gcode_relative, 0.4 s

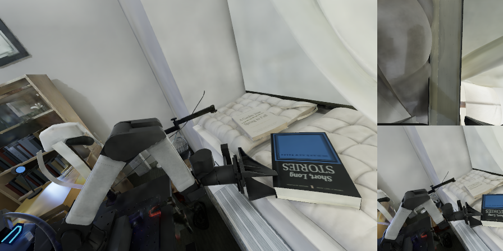R 530 -40 76, 94 -33 -6, 6 -2 100, 74. Camera 392 -276 446, -1 90 -43, 91 -17 -37

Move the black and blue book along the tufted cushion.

G91 G1 X6.2 Y-2.3 Z1.0 A0.0 B0.0 C0.0 S72.4
